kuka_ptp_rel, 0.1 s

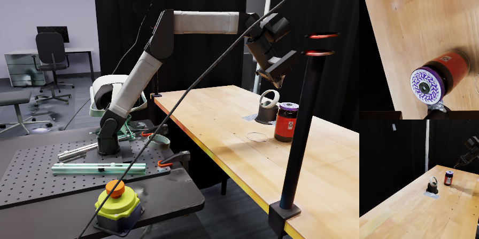R joints -9 125 125 -51 1 91, 571 -46 205, 60 -11 -79, -78 14 -62, 8. Camera 8 -718 398, 28 89 -37, 95 -30 0

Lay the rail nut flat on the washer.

PTP_REL {A1 -0.15, A2 1.69, A3 1.61, A4 0.05, A5 -0.07, A6 -0.09}
GRIP(2.4)
